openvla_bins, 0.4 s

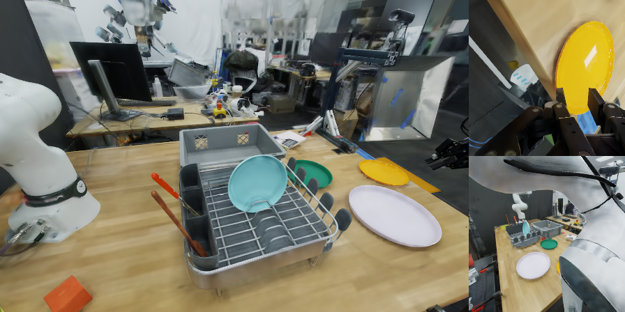R 760 31 721, -64 53 57, -71 -69 -16, 30. Camera 496, 2 -84 -54

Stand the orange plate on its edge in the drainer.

126 130 130 129 128 128 88
